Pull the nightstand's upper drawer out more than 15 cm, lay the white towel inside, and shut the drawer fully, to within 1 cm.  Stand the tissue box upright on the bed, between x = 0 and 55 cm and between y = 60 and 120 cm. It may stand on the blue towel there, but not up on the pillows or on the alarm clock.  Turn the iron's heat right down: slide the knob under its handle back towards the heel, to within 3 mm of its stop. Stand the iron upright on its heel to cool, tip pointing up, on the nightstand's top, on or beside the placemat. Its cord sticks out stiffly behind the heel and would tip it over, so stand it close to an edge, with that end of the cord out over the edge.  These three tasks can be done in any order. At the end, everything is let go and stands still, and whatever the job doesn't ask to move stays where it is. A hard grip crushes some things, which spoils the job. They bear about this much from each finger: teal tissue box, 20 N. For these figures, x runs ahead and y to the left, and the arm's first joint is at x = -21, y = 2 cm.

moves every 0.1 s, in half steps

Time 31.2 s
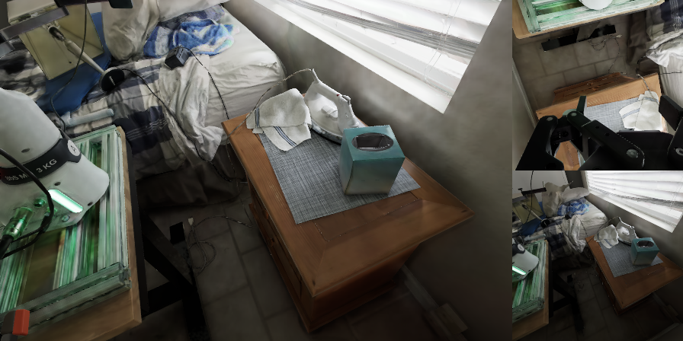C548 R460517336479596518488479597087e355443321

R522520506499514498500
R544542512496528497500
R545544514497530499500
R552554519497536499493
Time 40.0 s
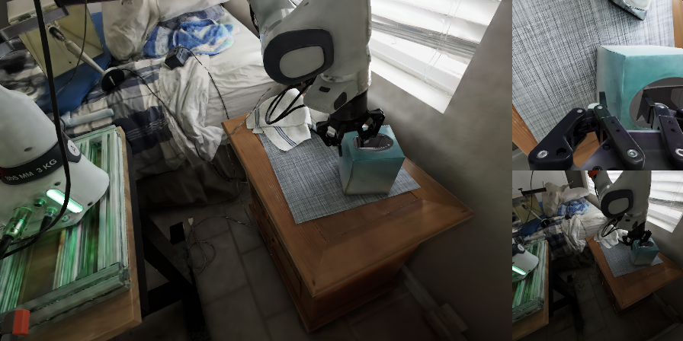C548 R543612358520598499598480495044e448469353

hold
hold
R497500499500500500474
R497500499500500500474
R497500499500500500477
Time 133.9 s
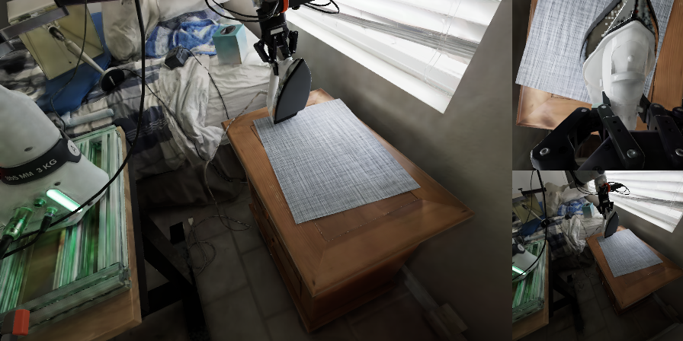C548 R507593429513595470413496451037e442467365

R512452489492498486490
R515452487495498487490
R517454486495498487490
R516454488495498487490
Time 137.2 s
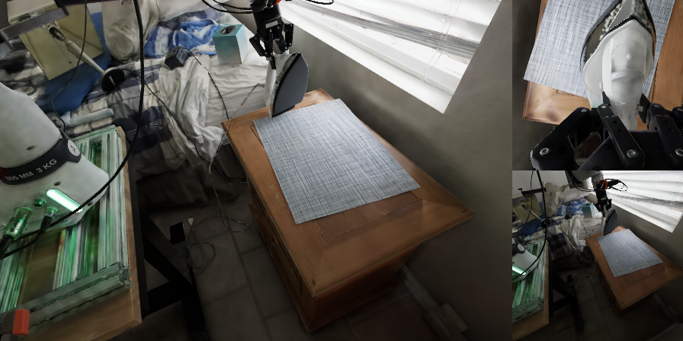C548 R506590433518593469414499449037e439465367

R497520511
R500518504
R502520503
R502520503497502495490
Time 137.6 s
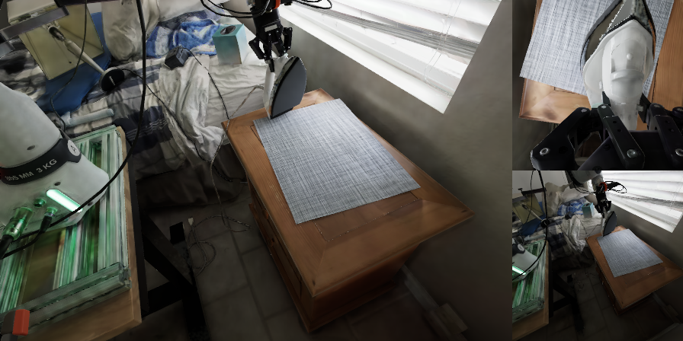C548 R505593433516594469414498450037e440467368

R502516503496502493490
R503516505494502494490
R503516505494502494490
R505512502494502494490
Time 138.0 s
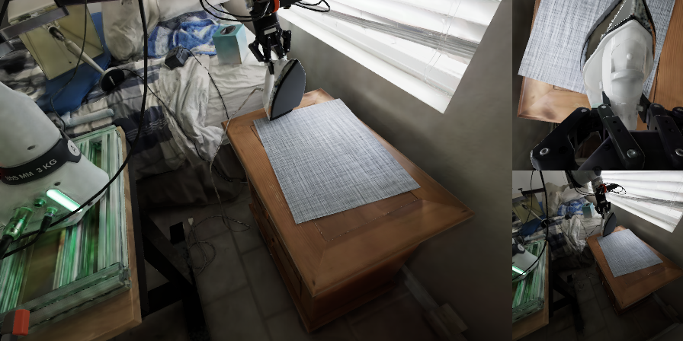C548 R504594435517593468414499449037e440468369

R506510499494502494490
R504510495494502494490
R504510495495502496490
R503510494495504496490
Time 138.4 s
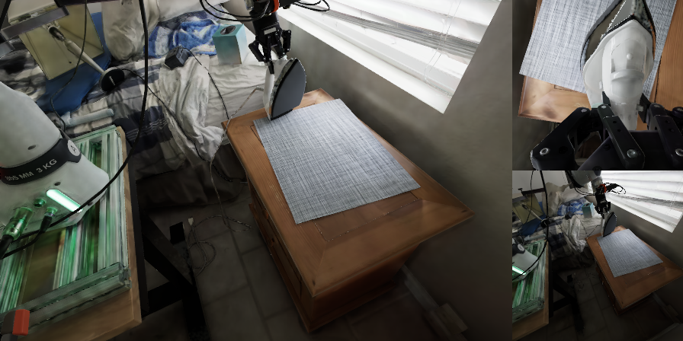C548 R505594435518593468414499449037e440469370

R505510493495504496490
R503510494495502496490
R503508496
R502508499
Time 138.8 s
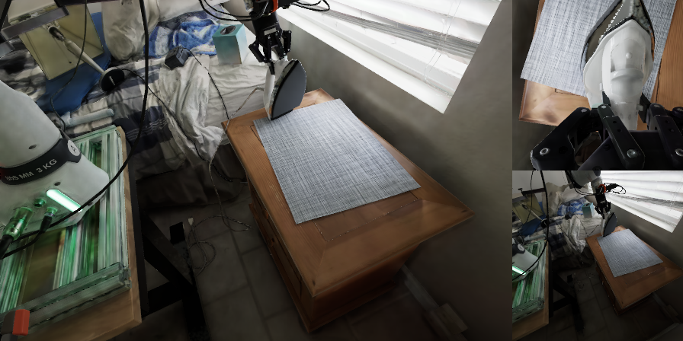C548 R505595434520592466414500450037e440469371

R500508500
R500508500
R498508501
R498508501
R498508501
R498508501
R498508501
R498508501
R497508502
R492510514494500497490
R486514524487500493490
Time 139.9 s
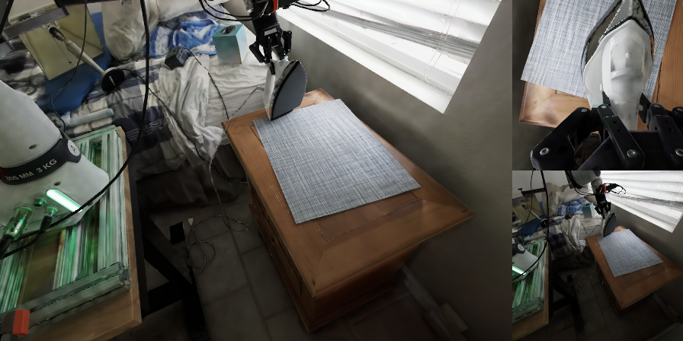C548 R505595434520592465413500450037e440469371

R476514539483500491490
R470516549484500493490
R467520555487500493490
R465522556488502495490
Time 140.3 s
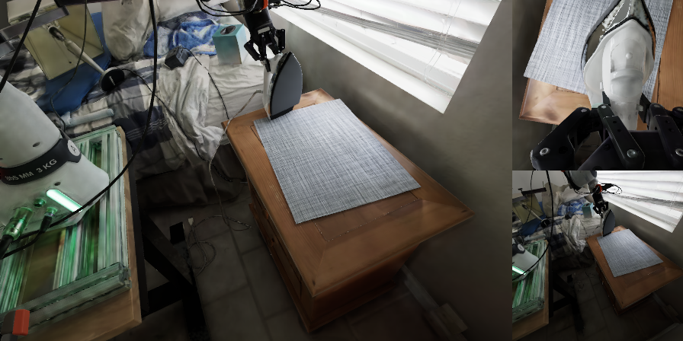C548 R502595440525587458414501450037e438473378

R468524553488502495490
R468526550488502495490
R477522533490502499490
R482522529490502499490
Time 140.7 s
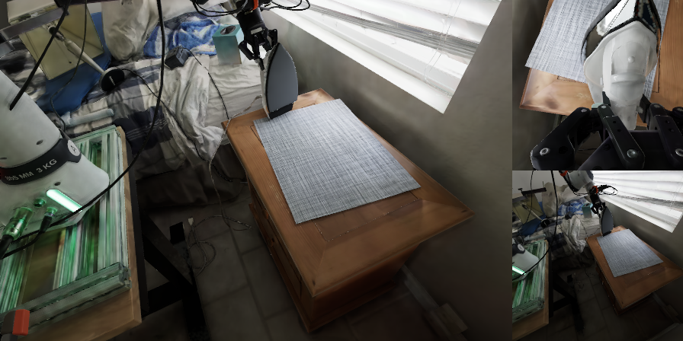C548 R498597448529584453414501450037e436479386

R485518522491502500490
R489516513493502499490
R488514511494502501490
R491512508494500501490
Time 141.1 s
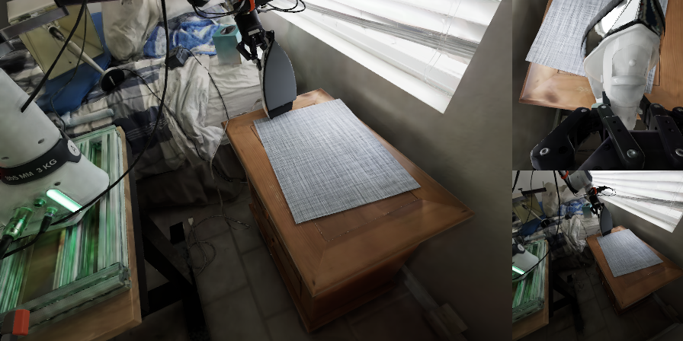C548 R495599453530582451413501450037e435483390

R491512505494500501490
R491510505494500501490
R490508503493502499490
R492508502493502499490
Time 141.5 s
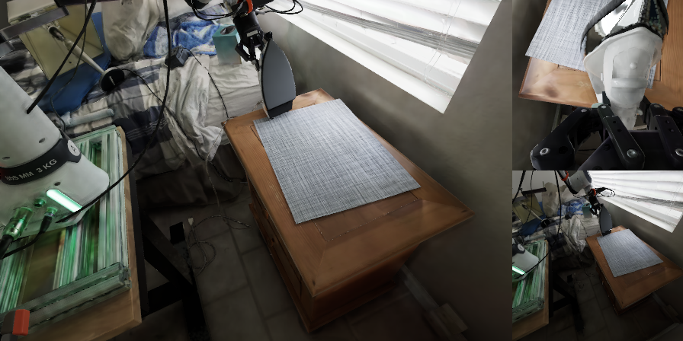C548 R494601455530581450414502450037e434486392

R493504499494502501490
R495502496494502501490
R499498489495502503490
R499496487
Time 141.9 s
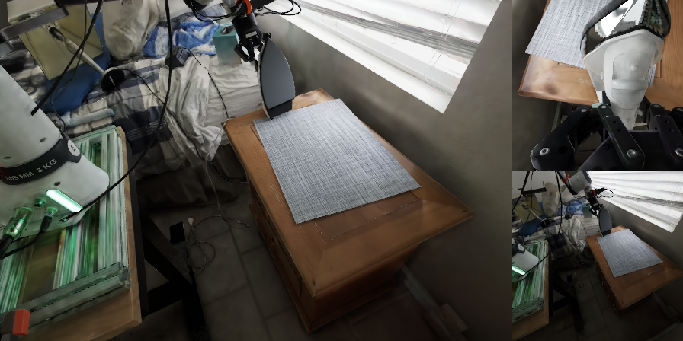C548 R493602457531581449414502450037e433488394

R501494486
R501496486
R499496487
R499496487
R498496488
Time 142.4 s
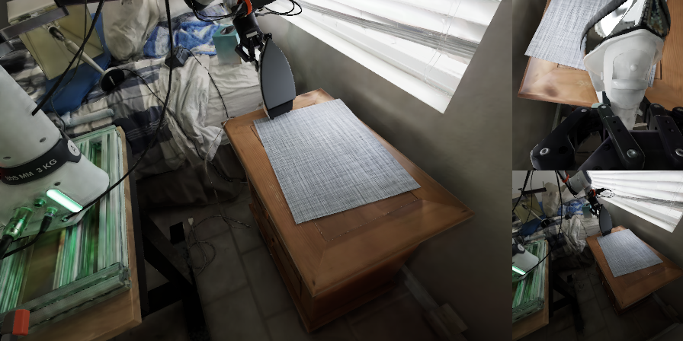C548 R494602456531580449413501450037e433488394

R497496490
R493496492
R494496494
R493496495
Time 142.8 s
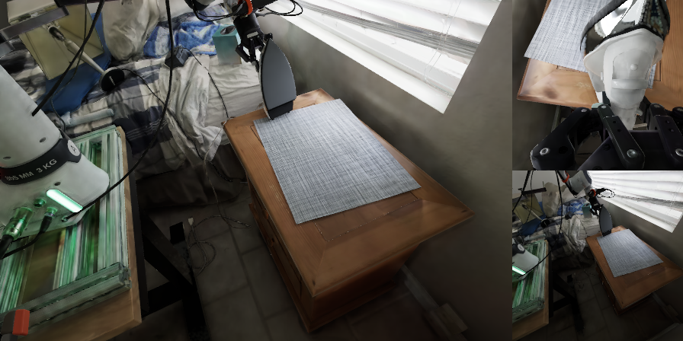C548 R494602456530580448413501451037e433489394

R493496495
R494496497
R492496498
R492496498
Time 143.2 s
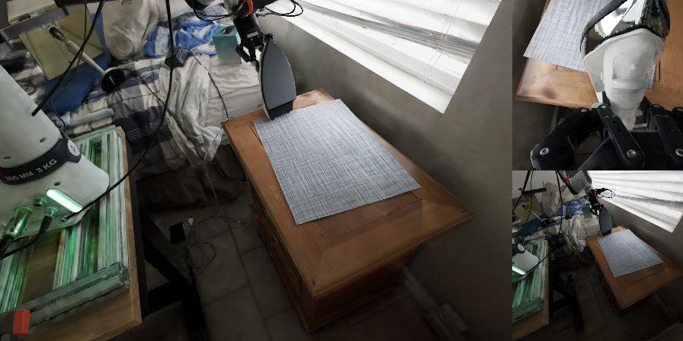C548 R494601455530580448413500450037e433489394

R493498499
R495496498
R496496500
R497496499
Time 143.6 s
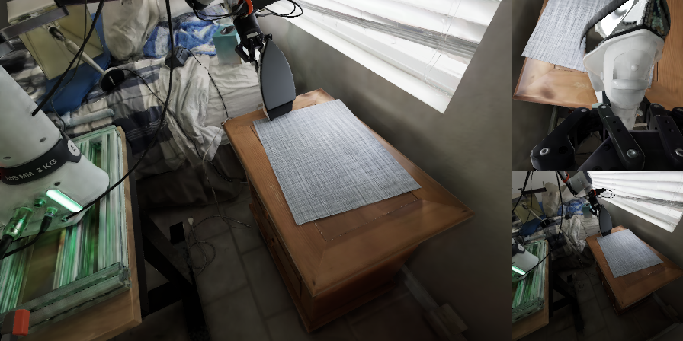C548 R493602455529580447413499451037e433488394

R498496501
R498496501
R498496501
R499496503
R501496502
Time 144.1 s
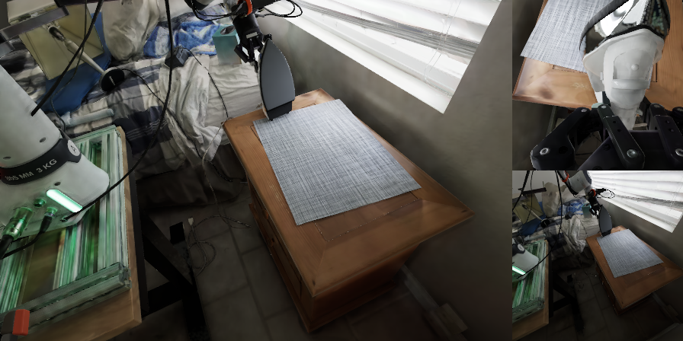C548 R493602455529580447413499451037e433488394

R502496503
R502498503
R503498505
R503498505
R503498505501500497538
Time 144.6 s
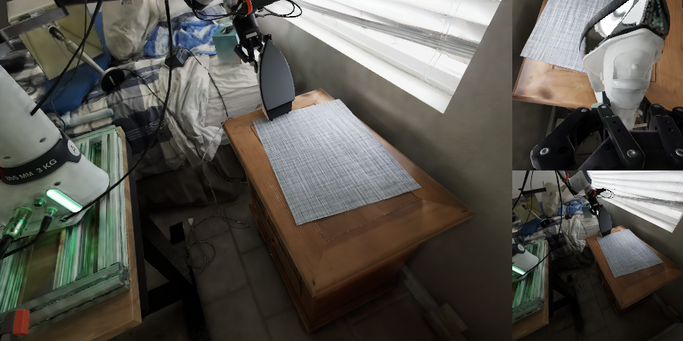C548 R493601454529580447413499450037e433488394

R503498505501500497538
R503498505501500497538
R502502503502500499529
R499508503500500500521
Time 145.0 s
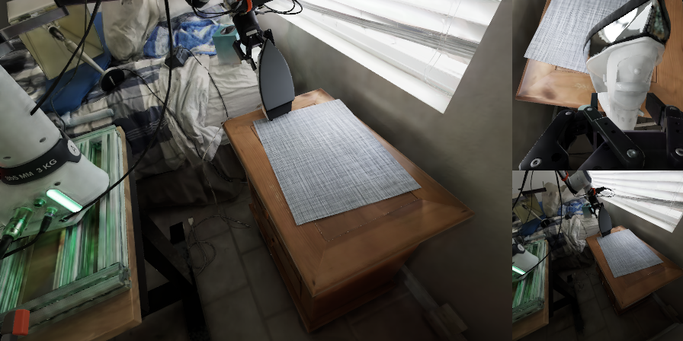C548 R493600455529580448413499450066e433487393

R498512501500500500512
R498510501
R501510502
R502508503
